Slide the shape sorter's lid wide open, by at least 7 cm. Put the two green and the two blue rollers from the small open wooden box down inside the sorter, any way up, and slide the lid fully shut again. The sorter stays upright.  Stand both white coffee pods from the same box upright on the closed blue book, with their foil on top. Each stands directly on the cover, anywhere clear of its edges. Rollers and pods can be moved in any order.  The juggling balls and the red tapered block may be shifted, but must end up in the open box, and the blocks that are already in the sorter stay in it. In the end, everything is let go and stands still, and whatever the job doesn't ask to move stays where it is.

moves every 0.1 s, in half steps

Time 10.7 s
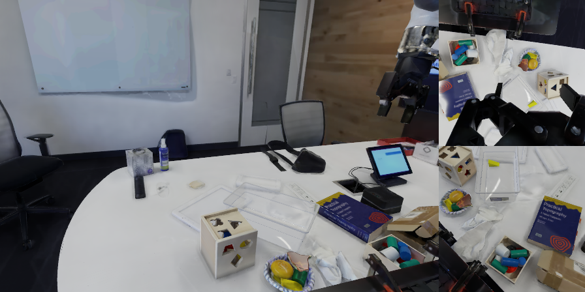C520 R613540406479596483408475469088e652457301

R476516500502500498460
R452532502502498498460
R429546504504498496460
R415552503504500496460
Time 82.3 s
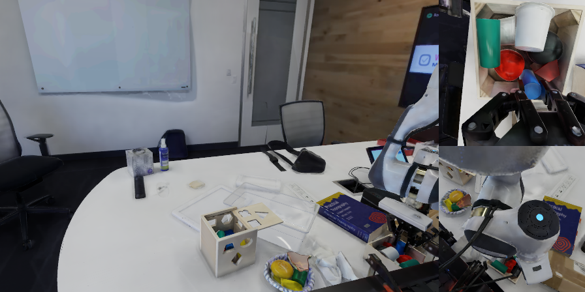C520 R661652422500600500455500589029e651485394

R498498496500500500471
hold
hold
hold
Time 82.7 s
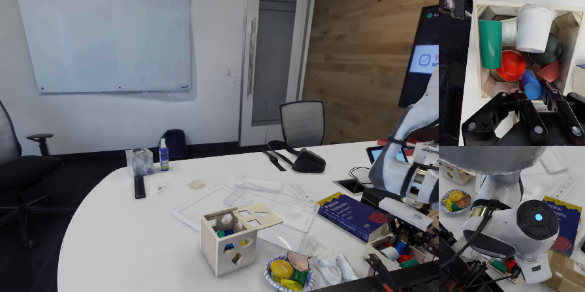C520 R661652422500600500455500589029e650484393

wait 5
R500482500
R496462498
R492434495
R489412491
R485398487
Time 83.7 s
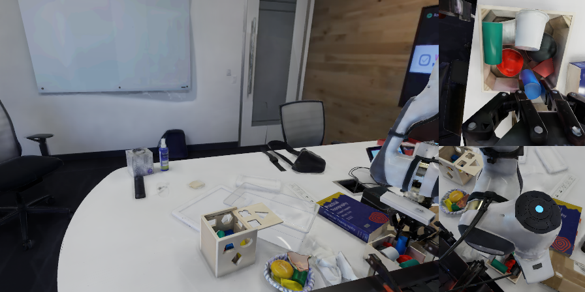C520 R661645422501600501454499589029e647478389

R483390485
R475390484
R469392483
R453404484
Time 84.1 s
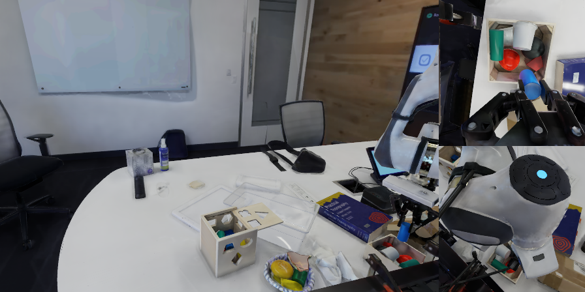C520 R658630421501600501454499589029e637467377

R439416485496502502490
R423436485
R413452489
R408466492
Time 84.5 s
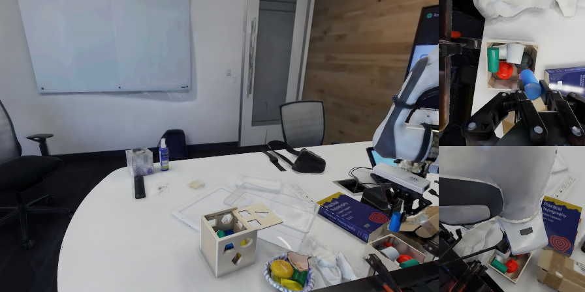C520 R646621420500600500454500589029e632459365

R410474494
R414480497498504500490
R416482501
R415484503
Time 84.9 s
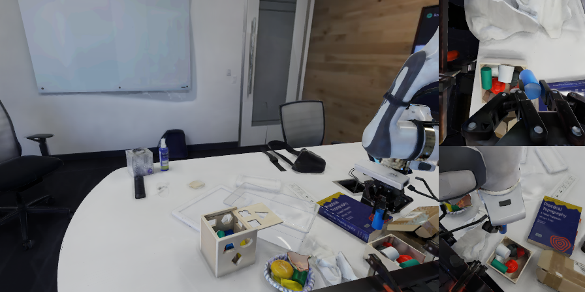C520 R631618419500600500455500589029e628458360

R415484505496504498490
R415486505
R415486509
R414486515
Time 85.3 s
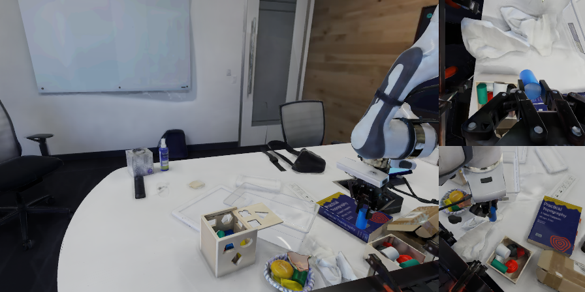C520 R617617417500600499456501590029e625457357

R414486519
R412486519
R410488519498504498490
R406488518
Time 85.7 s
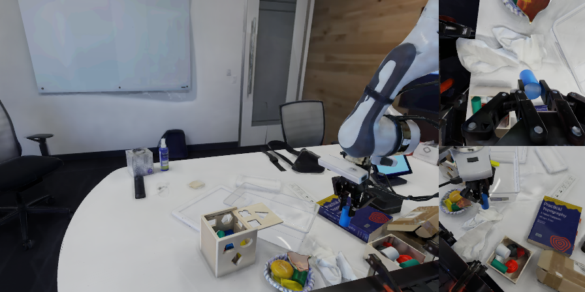C520 R603615417499600498456501590029e622457355

R406490518
R406492518
R408496520
R410498521497502494490
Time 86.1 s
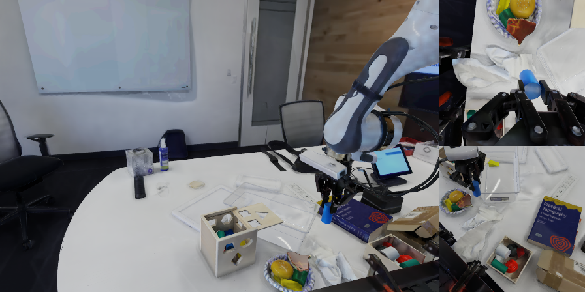C520 R588612417497600498457501590029e619457353

R410502523497502494490
R408504524497502492490
R408506524499502492490
R406508524499502492490
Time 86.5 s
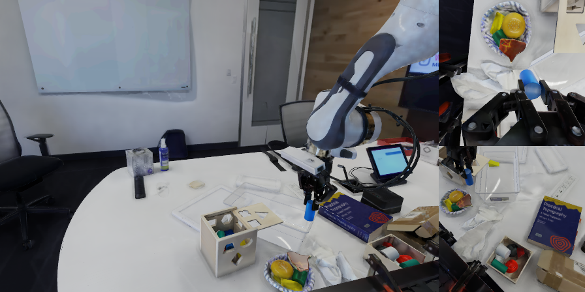C520 R574610417497600497457502590029e614458353

R406508524499502492490
R406510524499502492490
R404510524499502492490
R404510524499504492490
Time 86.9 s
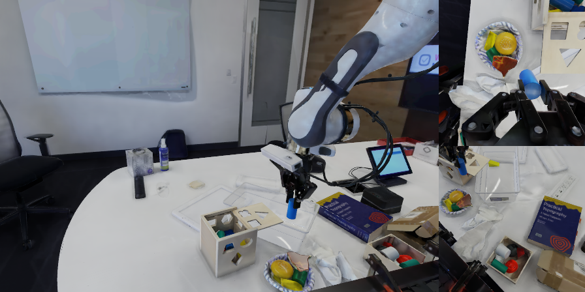C520 R560609417497600496458502591029e608460353

R402512524499504492490
R402514524497504494490
R402516524495502494490
R400518522491502493490
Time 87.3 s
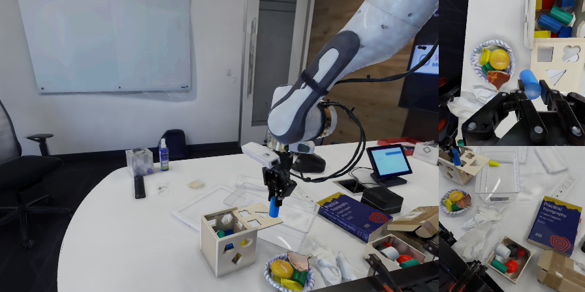C520 R546608417498600494458504591029e602464354

R398520522487504493490
R396522521485504493490
R394524523485504493490
R394528523484504495490
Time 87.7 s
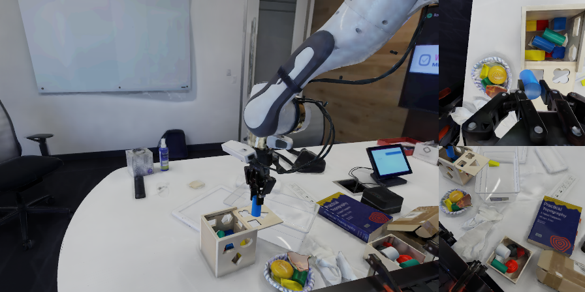C520 R532607417499599487458511590029e596469357

R394530523484504495490
R426530524488504495490
R432530526488504495490
R438528525488504495490
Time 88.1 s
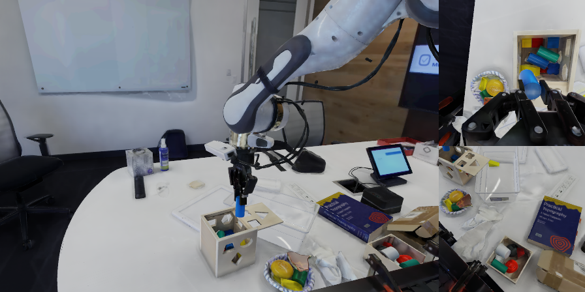C520 R520608417499598481458517589029e589475360

R438526523488504495490
R454524522490502495490
R458526521492502495490
R464526521492504495490
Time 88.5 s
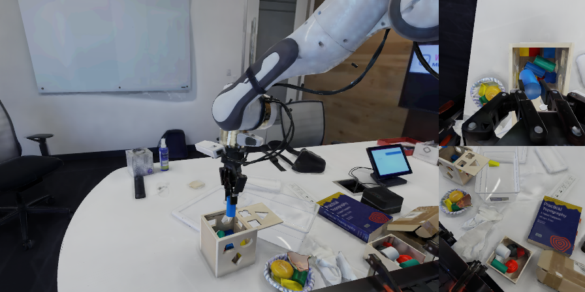C520 R513608417499597477458520589029e586479362

R466524519492504495490
R468524519492504495490
R472524518494504496490
R474524518494504496490
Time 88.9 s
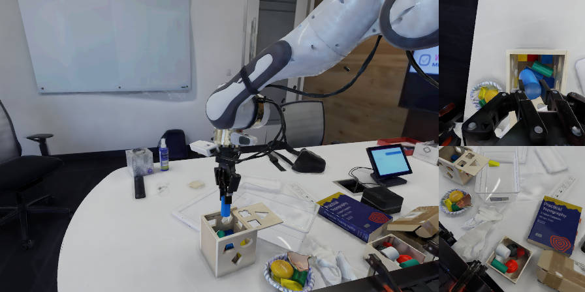C520 R509608418499597475458522588029e584482364

R475524516494504496490
R477524516494504496490
R483524517494504496490
R489524517496504496490
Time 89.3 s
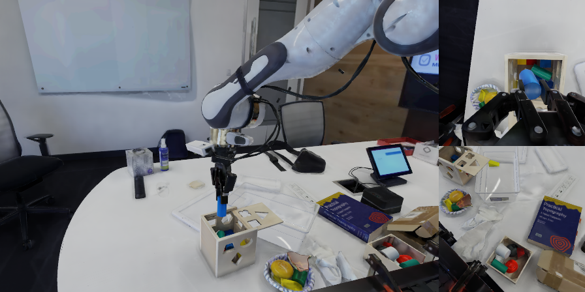C520 R506609418500597474458524588029e583484364

R493524515496504496490
R497524516496504496490
R497522514496504496490
R497522514498504496490
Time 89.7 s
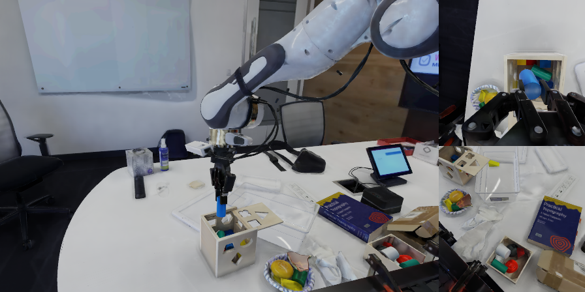C520 R506609418500596473459525588029e582486365

R497520514
R497514510
R498506506
hold
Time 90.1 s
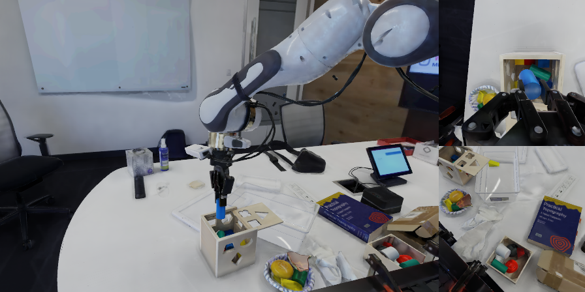C520 R506612420501596472461526588029e581488367

R500496500
R502494498
R504496498
R506498499
R506498499
R506498499
R506498499
R504498498
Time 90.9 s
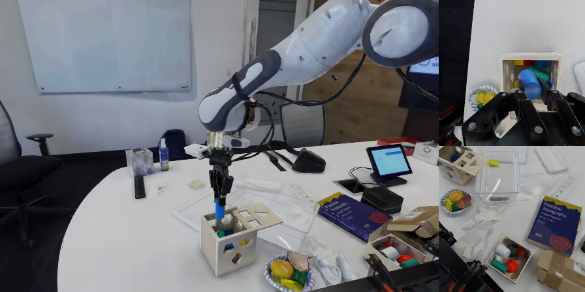C520 R505612420501596473461525588029e581489367

R504498498
R504498496
R504498496
R505522490
R505546484
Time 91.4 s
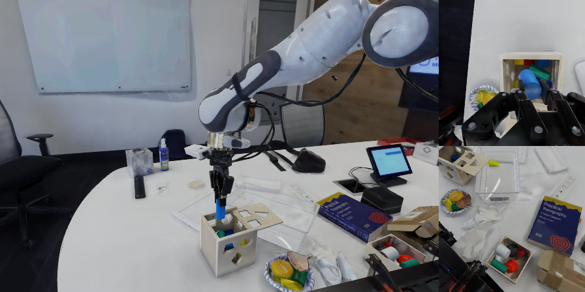C520 R506613419501596472460526588029e581489367

R504570478
R500586480
R496596482
R493596485504500502490
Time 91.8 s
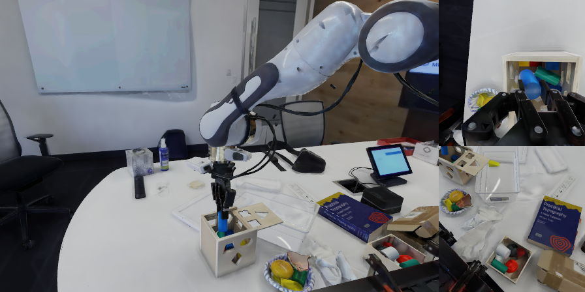C520 R508623415503596472461527588029e579491367

R491574493
R488564495
R488556495
R486554495
